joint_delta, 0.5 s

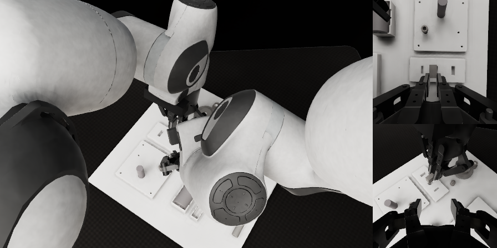R joints 20 11 3 -137 -131 174 91, 460 -6 120, 57 16 -81, 27 -96 0, 48. L joints -14 36 -10 -102 10 123 139, 555 20 67, -19 12 -97, 55 83 0, 11. Camera 156 5 771, 50 -1 -87, -2 -100 0

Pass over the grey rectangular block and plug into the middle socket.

R500500500500500500500499 L505512494516510489503489
